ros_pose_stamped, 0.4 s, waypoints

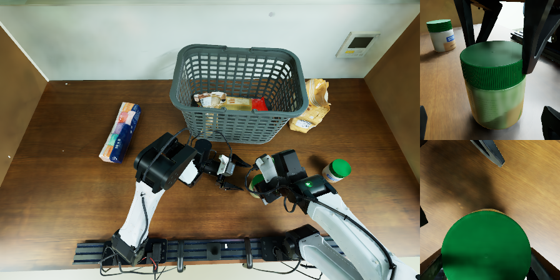R 192 -175 82, 33 21 -92, 52 -85 0, 66. L 231 -115 58, -35 -94 -7, -94 35 -3, 88. Camera -18 27 802, 48 -2 -88, -2 -100 2
right_pose: {position: {x: 0.1923, y: -0.1745, z: 0.0823}, orientation: {x: -0.943, y: -0.265, z: -0.192, w: 0.056}}
right_gripper: {position: 0.0660}
left_pose: {position: {x: 0.2313, y: -0.1155, z: 0.0582}, orientation: {x: 0.410, y: -0.607, z: 0.397, w: 0.553}}
left_gripper: {position: 0.0881}

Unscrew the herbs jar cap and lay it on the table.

right_pose: {position: {x: 0.1924, y: -0.1747, z: 0.0824}, orientation: {x: -0.943, y: -0.265, z: -0.193, w: 0.056}}
right_gripper: {position: 0.0496}
left_pose: {position: {x: 0.2227, y: -0.1111, z: 0.0414}, orientation: {x: 0.418, y: -0.602, z: 0.375, w: 0.568}}
left_gripper: {position: 0.0880}
